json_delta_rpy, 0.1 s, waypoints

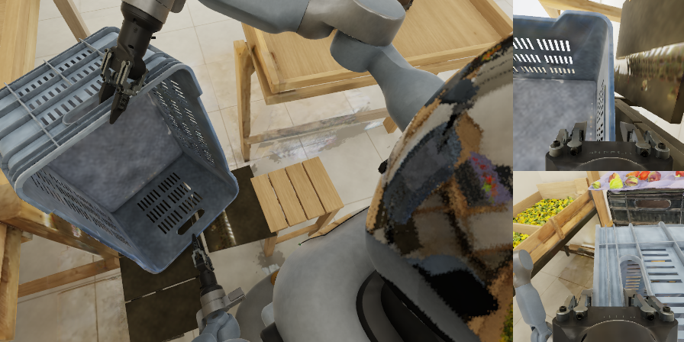R 501 208 601, -36 73 -59, 93 27 -23, 42. L 364 199 71, 97 -15 -19, -20 -6 -98, 48. Camera 69 142 1042, 38 -23 -90, -51 -86 0

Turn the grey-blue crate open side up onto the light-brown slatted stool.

{"right": {"position": {"x": 25.9, "y": 5.1, "z": 4.3}, "rotation": {"roll": -0.6, "pitch": 0.4, "yaw": -2.6}, "grip": 0.20}, "left": {"position": {"x": 6.5, "y": 0.9, "z": -0.4}, "rotation": {"roll": -0.1, "pitch": 0.7, "yaw": 0.5}, "grip": 0.48}}
